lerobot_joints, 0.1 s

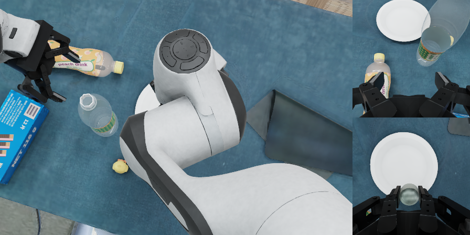R joints -3 17 36 -126 -13 139 21, 462 58 143, -1 2 -100, -39 -92 -1, 29. L joints 18 10 1 -135 -40 125 91, 456 305 129, -1 -55 -83, -100 -5 4, 85. Camera 262 -6 992, 21 7 -97, 32 -95 0
{"right_j1.pos": -2.7, "right_j2.pos": 17.4, "right_j3.pos": 36.4, "right_j4.pos": -125.5, "right_j5.pos": -13.5, "right_j6.pos": 138.8, "right_j7.pos": 20.5, "right_grip.pos": 34, "left_j1.pos": 18.3, "left_j2.pos": 10.3, "left_j3.pos": 1.5, "left_j4.pos": -135.0, "left_j5.pos": -39.9, "left_j6.pos": 124.8, "left_j7.pos": 90.5, "left_grip.pos": 100}

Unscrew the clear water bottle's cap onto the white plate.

{"right_j1.pos": 2.2, "right_j2.pos": 22.9, "right_j3.pos": 31.6, "right_j4.pos": -124.5, "right_j5.pos": -19.4, "right_j6.pos": 142.7, "right_j7.pos": 31.4, "right_grip.pos": 0, "left_j1.pos": 14.9, "left_j2.pos": 6.0, "left_j3.pos": 1.3, "left_j4.pos": -137.9, "left_j5.pos": -32.9, "left_j6.pos": 131.9, "left_j7.pos": 81.6, "left_grip.pos": 100}
